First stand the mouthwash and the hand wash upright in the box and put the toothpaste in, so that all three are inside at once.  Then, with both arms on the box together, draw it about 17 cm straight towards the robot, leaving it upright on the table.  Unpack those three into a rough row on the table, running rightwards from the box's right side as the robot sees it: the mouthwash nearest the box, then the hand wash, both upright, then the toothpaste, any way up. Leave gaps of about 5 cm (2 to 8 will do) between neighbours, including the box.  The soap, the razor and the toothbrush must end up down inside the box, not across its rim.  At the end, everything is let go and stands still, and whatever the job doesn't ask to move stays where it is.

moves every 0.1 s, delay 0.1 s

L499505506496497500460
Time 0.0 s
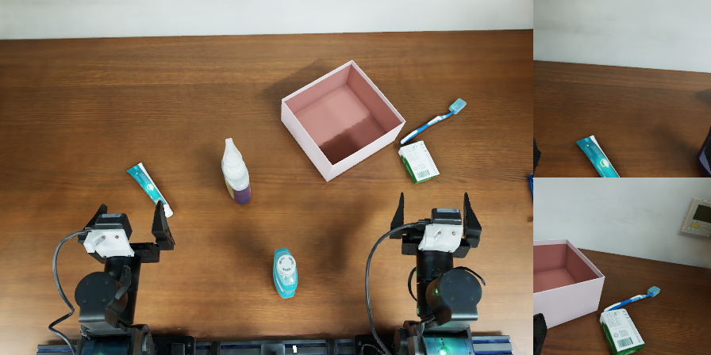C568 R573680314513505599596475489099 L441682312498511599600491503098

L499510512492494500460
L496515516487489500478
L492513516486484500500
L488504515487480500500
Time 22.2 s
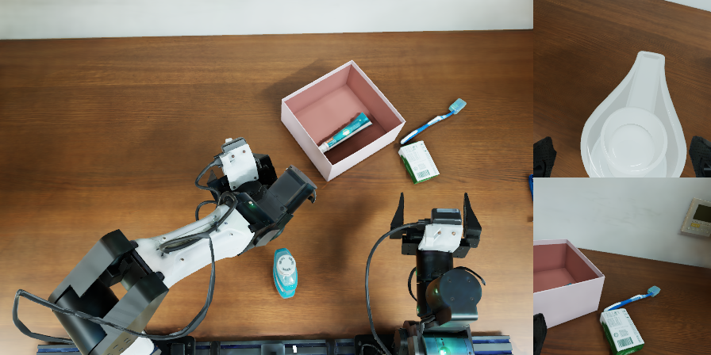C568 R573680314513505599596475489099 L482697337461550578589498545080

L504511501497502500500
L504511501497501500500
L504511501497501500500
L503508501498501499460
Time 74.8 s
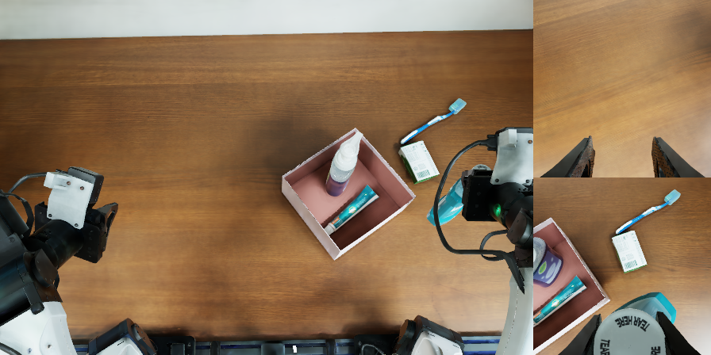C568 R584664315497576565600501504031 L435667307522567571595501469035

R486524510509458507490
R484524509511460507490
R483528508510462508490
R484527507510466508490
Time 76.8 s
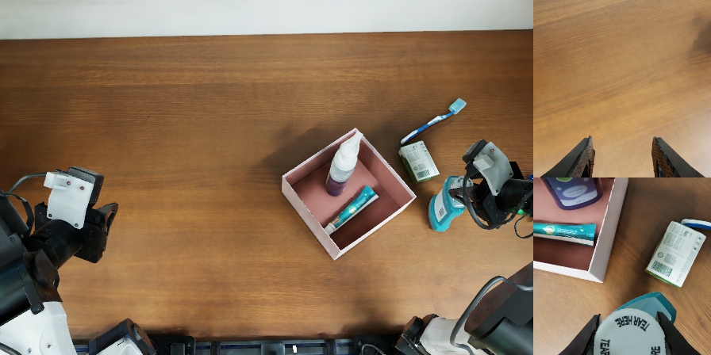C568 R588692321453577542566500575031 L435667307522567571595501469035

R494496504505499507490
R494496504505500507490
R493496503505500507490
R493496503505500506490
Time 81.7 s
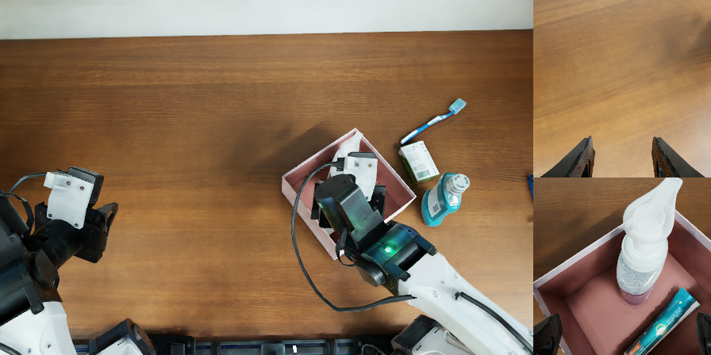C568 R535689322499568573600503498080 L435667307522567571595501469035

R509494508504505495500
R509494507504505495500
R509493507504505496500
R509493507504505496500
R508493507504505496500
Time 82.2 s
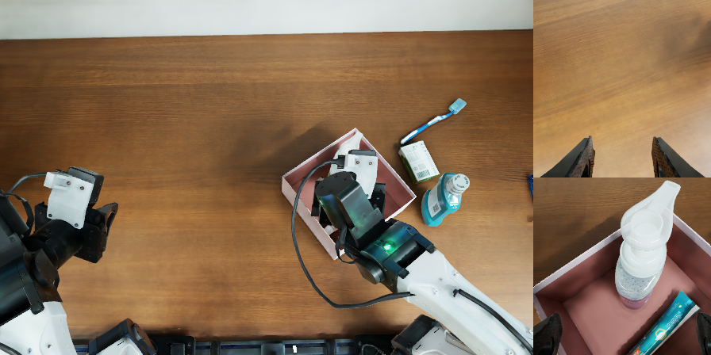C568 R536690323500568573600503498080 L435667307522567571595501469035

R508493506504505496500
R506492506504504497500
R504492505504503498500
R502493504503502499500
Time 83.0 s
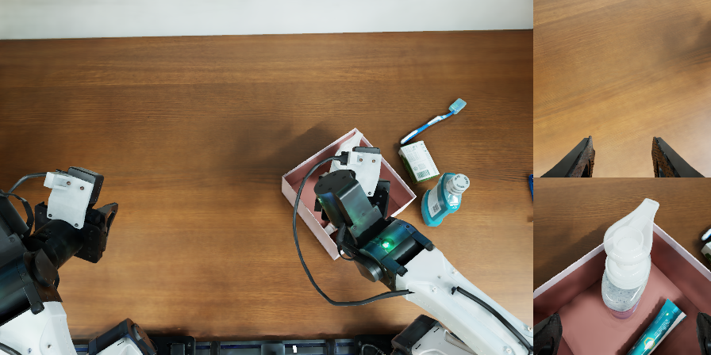C568 R538688325506565576600499493080 L435667307522567571595501469035

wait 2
R500506507498499501500
R500512514497498501500
R500519521494495500500
R500524524491492500500
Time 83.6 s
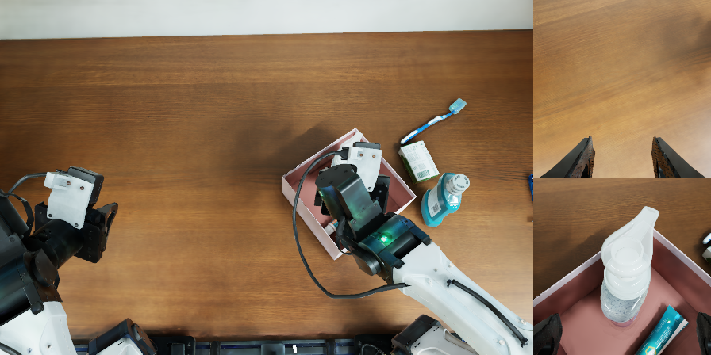C568 R539689329507565576600499492080 L435667307522567571595501469035

R498527525492491500500
R495528525494491501500
R494525519495492501500
R494522514496493501500
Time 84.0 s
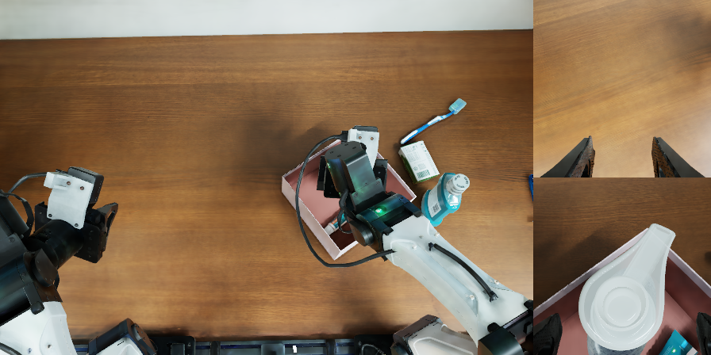C568 R540697338505569572600499495080 L435667307522567571595501469035

R494513507497495501500
R495507502498496501500
R496503499498497501500
R497502500499497502500
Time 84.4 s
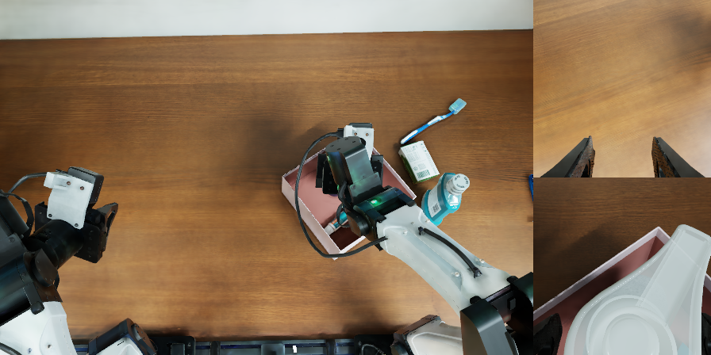C568 R540701341503570571600498498080 L435667307522567571595501469035

R497502500499497502500
R497502499499498502500
R498502498499498501460
R499502498499499501460
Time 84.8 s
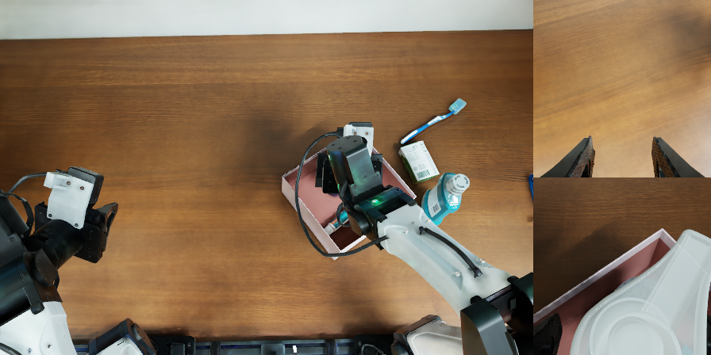C568 R539701341501571571600499500070 L435667307522567571595501469035

R500502499499499500471
R500502498499500500487
R500502498499500500487
R500502499499500500488
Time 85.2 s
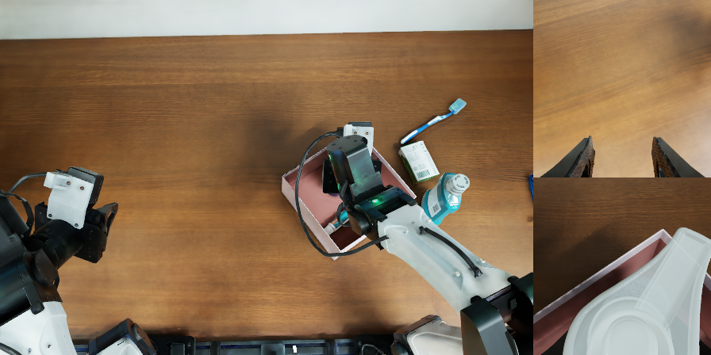C568 R539701341501571571600499500043 L435667307522567571595501469035

R499488502502500501490
R499473506505501502490
R499459506505501502490
R499446507506501502490
R499432507508501503490
R498422508509501503490
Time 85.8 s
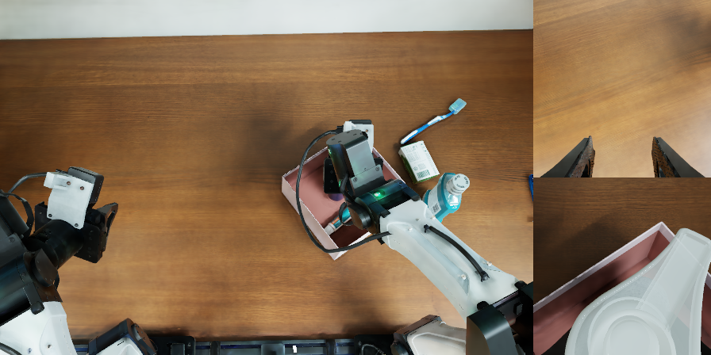C568 R539698339501575566600498501043 L435667307522567571595501469035

R499424506508501503490
R499430505507501503490
R499447505508501503490
R499461506509501503490
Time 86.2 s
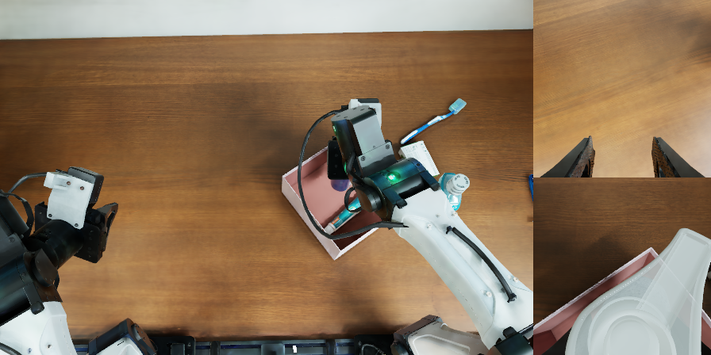C568 R539682339501576565600498502043 L435667307522567571595501469035

R500472504508502502490
R501475503507502502490
R501475504507502502490
R501474504508502502490
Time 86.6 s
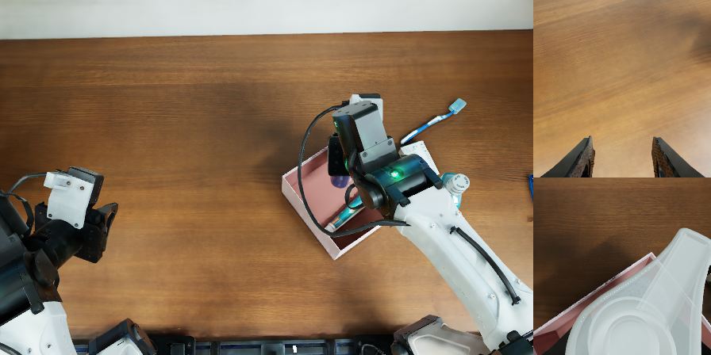C568 R539680340500576565600498502043 L435667307522567571595501469035

R502476504507502501490
R503483502505502501490
R503491502503502500490
R503499500
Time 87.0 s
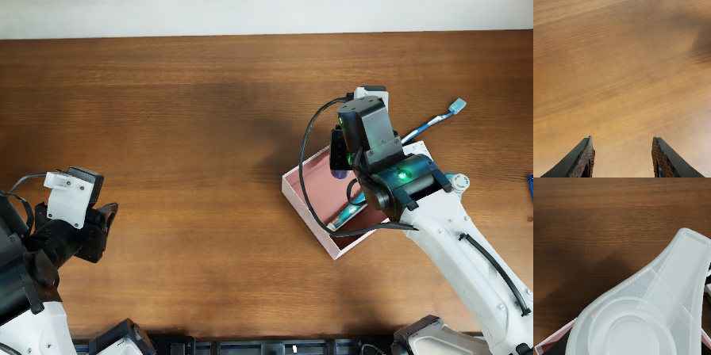C568 R539674341499572570600500501043 L435667307522567571595501469035

R502502500
R501502500
hold
hold
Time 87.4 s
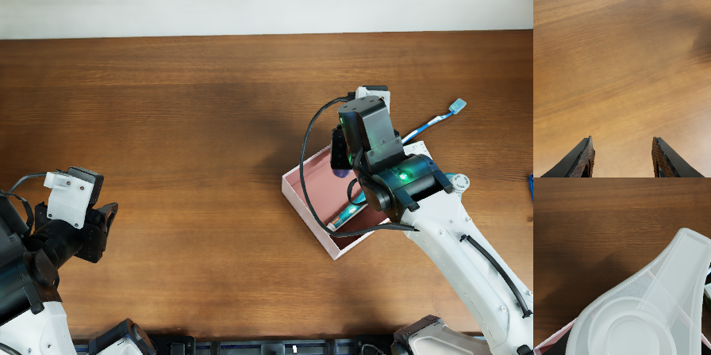C568 R539673341500571570600500500043 L435667307522567571595501469035

hold
R500502500
R500502500
R500502500
R500502500
R500502500
R499502500
R499502499
R499502500
R500502500
hold
R510503500
R521504500498499499490
R532504503
R538503504498496499490
R533503504499493500490
R529500506500488500490
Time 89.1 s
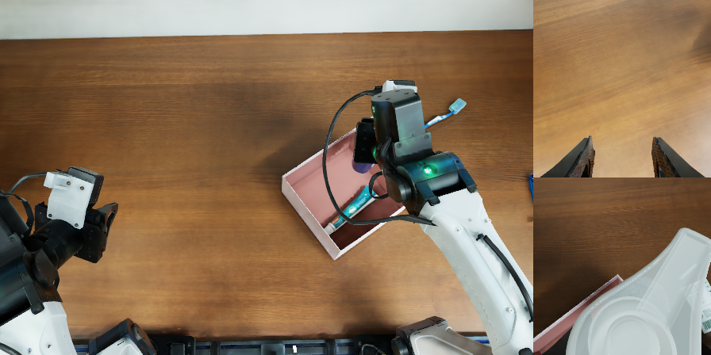C568 R552673344504571570600500495043 L435667307522567571595501469035

R527498507500484501490
R528495509500481501490
R514495507501482501490
R512494509501479501490
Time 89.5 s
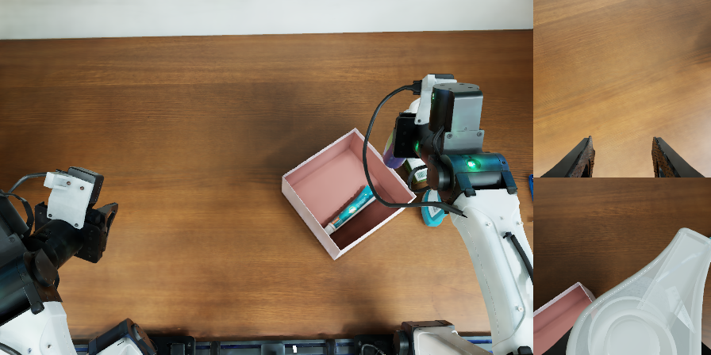C568 R566673345501571570600499500043 L435667307522567571595501469035

R517494511501477502490
R525494513501476503490
R513495509501480502490
R510495508502478503490
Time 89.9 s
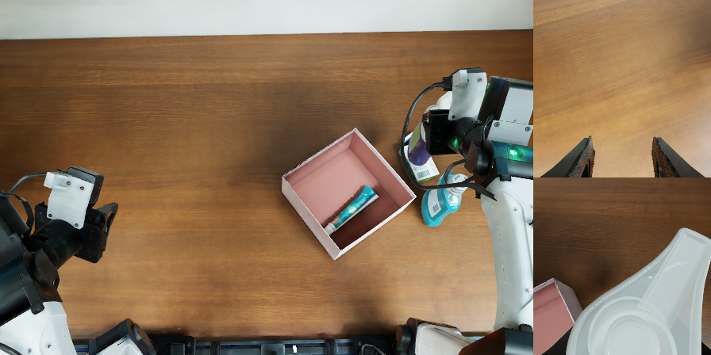C568 R578673347493572569599499511043 L435667307522567571595501469035

R515494506503476504490
R525494507504475505490
R514494506505480504490
R510496502506479504490
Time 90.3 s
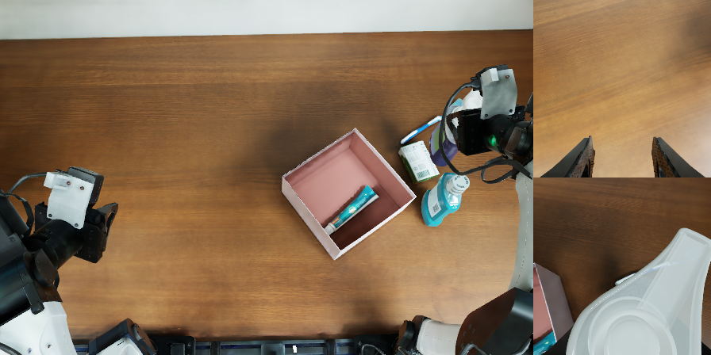C568 R589673348483574566597501524043 L435667307522567571595501469035

R513496496506479505490
R520498494506479506490
R520504488506483505490
R513508483507484506490
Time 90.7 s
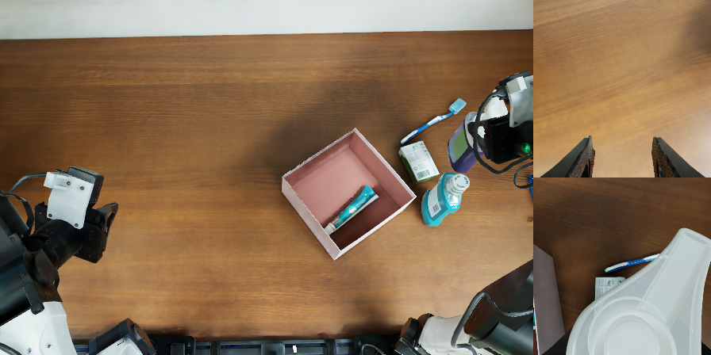C568 R598675344474574562594503535043 L435667307522567571595501469035

R505507482507486507490
R503513479506489507490
R501520476506490508490
R499527475505492509490
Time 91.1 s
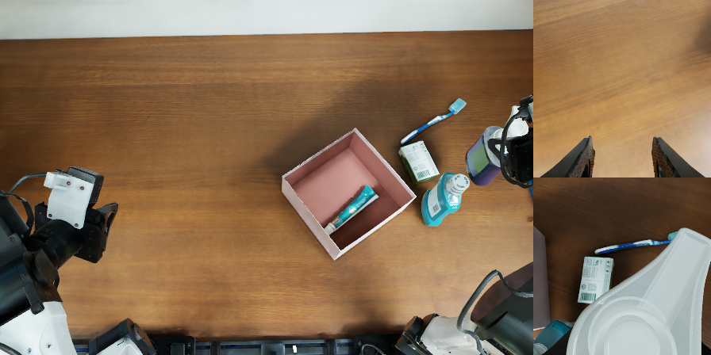C568 R606678337471572563591500541043 L435667307522567571595501469035

R497526477506493508490
R492525483506493508490
R489523487507494507490
R487521490506494508490
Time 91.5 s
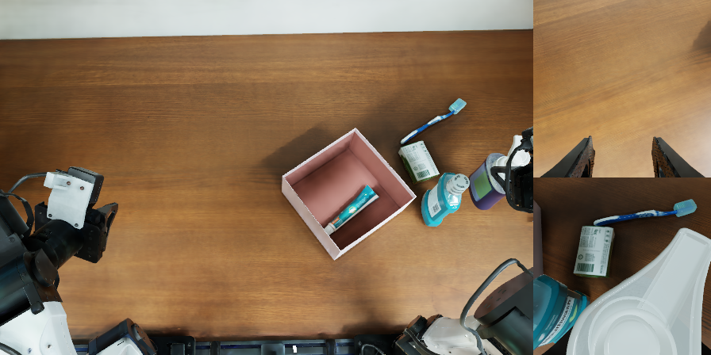C568 R609688329470573562591501542043 L435667307522567571595501469035

R485519491506495509490
R485511495506495509490
R487510497505496507490
R489509498505497506490
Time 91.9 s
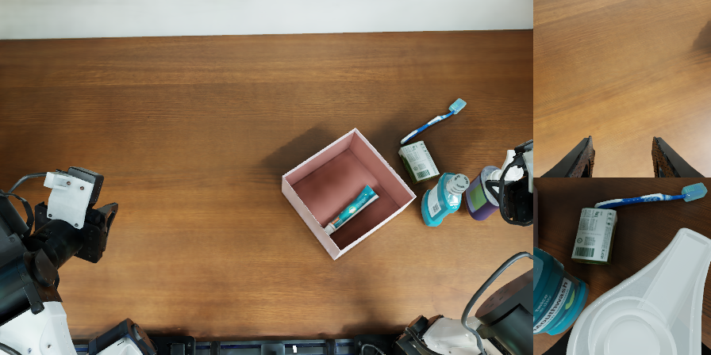C568 R609695326470573562590500544043 L435667307522567571595501469035

R490511497504497506490
R489509496503498507490
R490508497503498506490
R491509497502498505490
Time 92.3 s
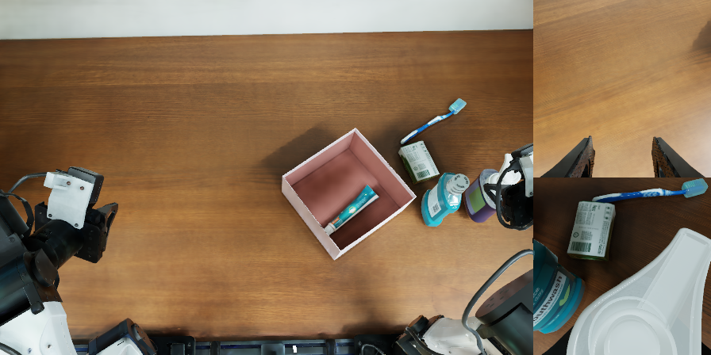C568 R610697325471573562590498544043 L435667307522567571595501469035

R492510497502498505490
R492510497502498505490
R491509497502498505490
R490507497502498506490
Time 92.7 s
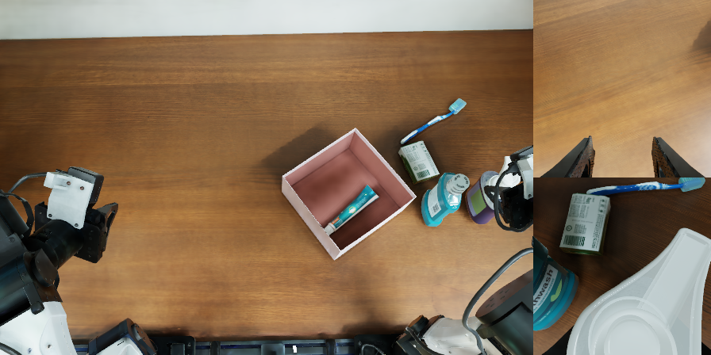C568 R611699325473574562590495544043 L435667307522567571595501469035

R489505498502498507490
R489504498502497508490
R488503499502497508490
R488503499502497508490
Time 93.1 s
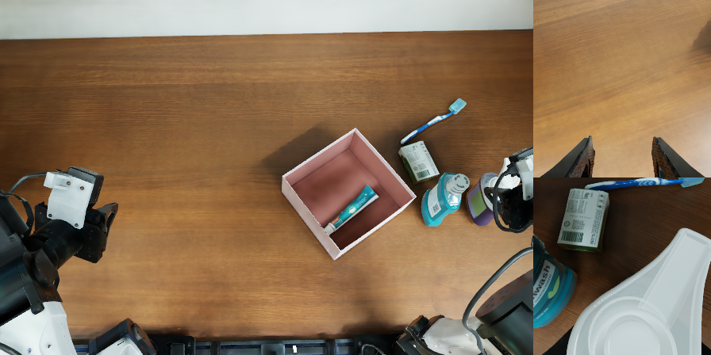C568 R611700324474574562590495544043 L435667307522567571595501469035

R488503500502498508490
R489502500502498507490
R492500501502499505490
R495498501502499503490
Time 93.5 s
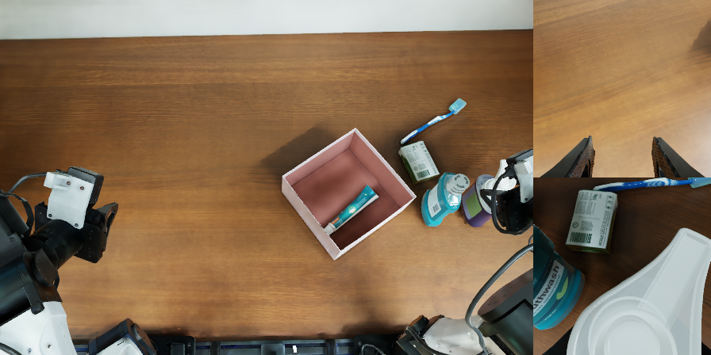C568 R609701324470573562589499545043 L435667307522567571595501469035

R498498501
hold
hold
hold
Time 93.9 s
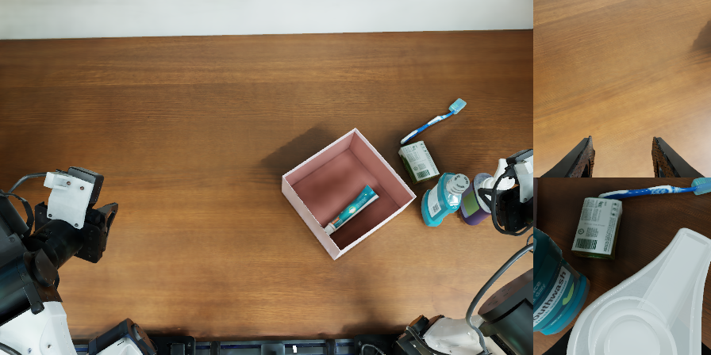C568 R608701324468571563589500546043 L435667307522567571595501469035

hold
R500502500500500500528
R501504500500500500528
R501505499499501500518
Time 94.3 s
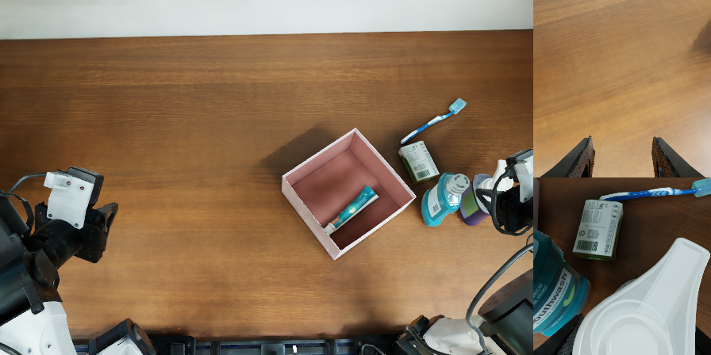C568 R608700325467570564589500546061 L435667307522567571595501469035

R503507498
R505501491496503497500
R507494484495506496500
R506485475493510495500
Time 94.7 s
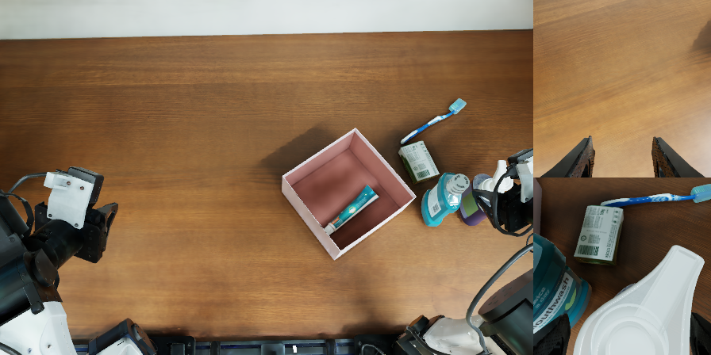C568 R608699324466568565589501545070 L435667307522567571595501469035

R504477469491513492500
R495479467489516491485
R488485466487519492485
R478495469484522494493
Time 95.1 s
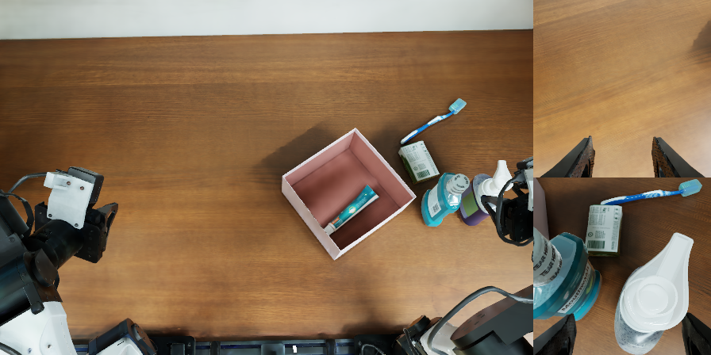C568 R606690317476572566593498536059 L435667307522567571595501469035

R472502473483524495500
R481508481485520496500
R484511482484523497500
R481514483483526497500
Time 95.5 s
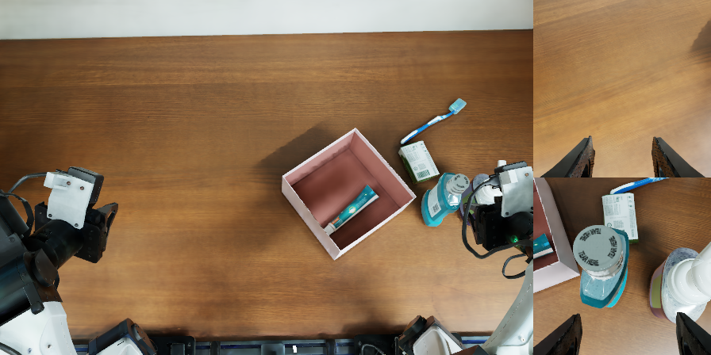C568 R595687311488578561597498522056 L435667307522567571595501469035

R475513484483528496500
R479511485484532495500
R484512488484534495500
R487512491484535494500
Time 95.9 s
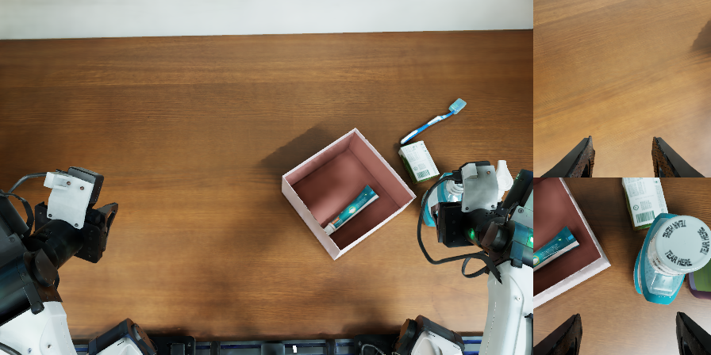C568 R580690309494586550600502509056 L435667307522567571595501469035

R489509496486536493500
R490505502488537492500
R490497513492537491500
R488494520494537492500
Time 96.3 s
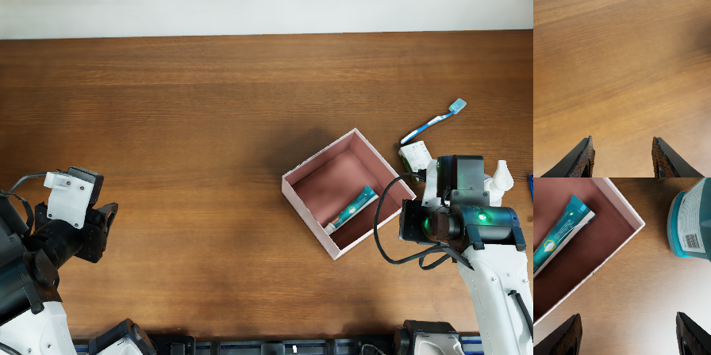C568 R568696306502596529599502488056 L435667307522567571595501469035

R486494524495536493500
R483495525496534493500
R480497526497532494500
R477499525498530495500
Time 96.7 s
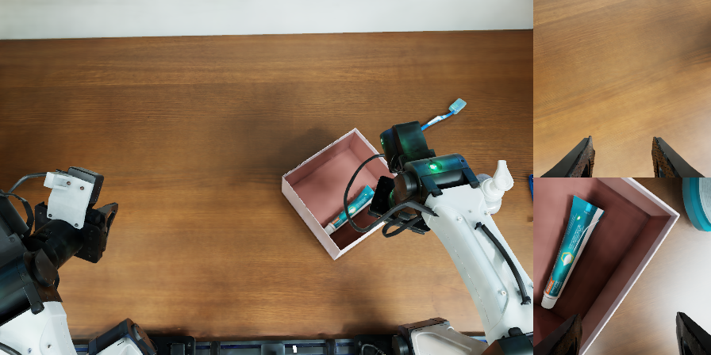C568 R558697311508599512592497461056 L435667307522567571595501469035

R477502521499528496500
R476503518500525496500
R478505513500521497500
R479508511500518498500
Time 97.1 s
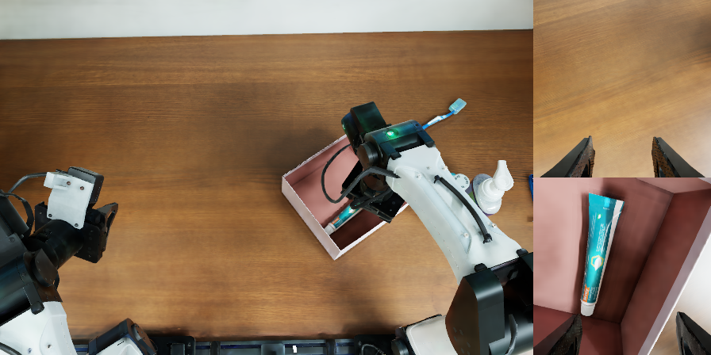C568 R548700315510600501580493441056 L435667307522567571595501469035

R484511508501516498500
R487512508501513497500
R493507509502510496500
R496508510503507496500
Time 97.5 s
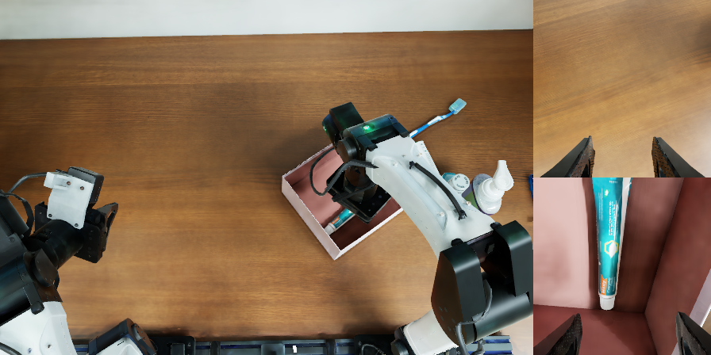C568 R542704315507600493571490431056 L435667307522567571595501469035

R497506512505506496500
R498507511505505496500
R500507509504503495500
R503508507503503495500
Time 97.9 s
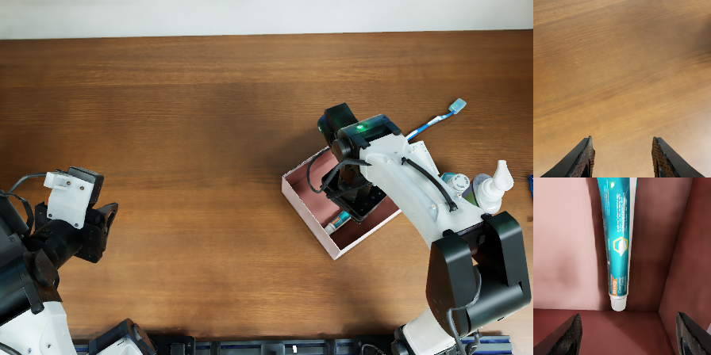C568 R540706316505600493567492426056 L435667307522567571595501469035

R504509506503502495500
R504511505502502494500
R506512503501502494500
R507511502501502493500
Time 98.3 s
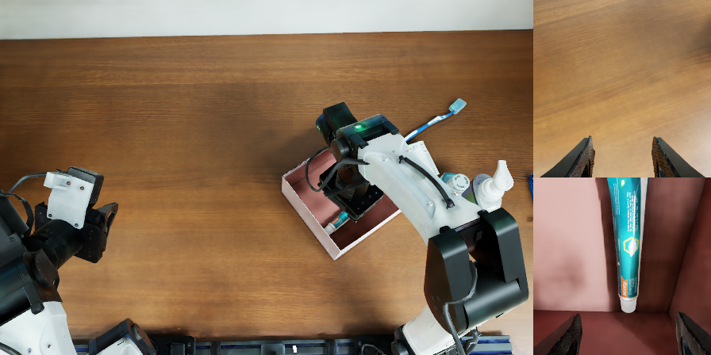C568 R538708317503600494566493425056 L435667307522567571595501469035

R508508502502501493500
R508506503502501493500
R508505503502500493500
R508505503502500493500
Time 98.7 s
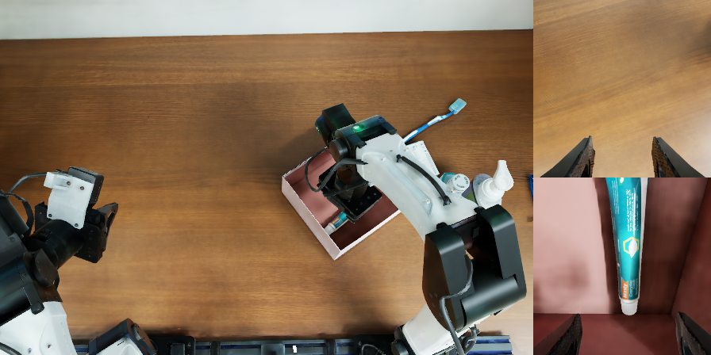C568 R538709317502600493565493424056 L435667307522567571595501469035

R508505503502500493500
R508504503503500493500
R508503502502500494500
R507501502502500495500
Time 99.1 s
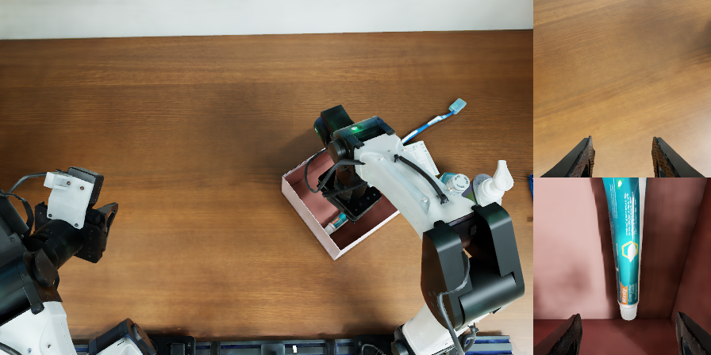C568 R539710317505600493564492424056 L435667307522567571595501469035

R505500502501500497500
R502500501
hold
hold
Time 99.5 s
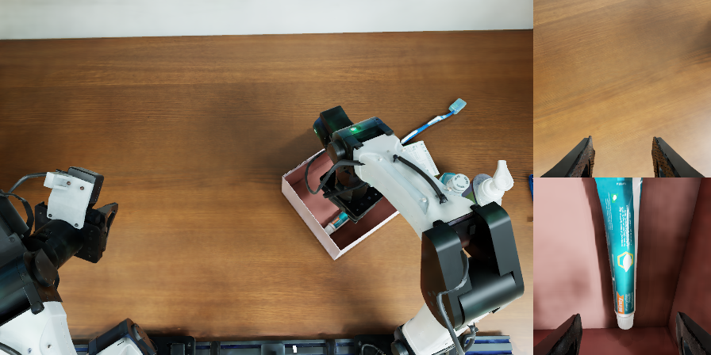C568 R540710318509599494564490424056 L435667307522567571595501469035

hold
hold
R499510500
R499520499499500501500
R500527497497499501500
